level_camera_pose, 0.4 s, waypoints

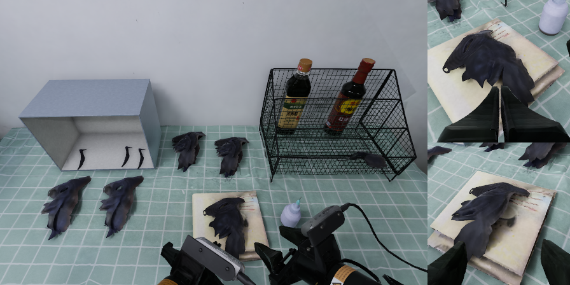R 123 467 175, -51 56 66, 83 13 53, 64. L 5 480 161, 45 57 69, 84 1 -54, 0. Camera 561, 1 72 69, 100 -1 0
R531617294449556566583513553064 L501620290545557569584501446000

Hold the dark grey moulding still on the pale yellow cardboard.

R543617298446556563568484572064 L510622289544552573586499449000
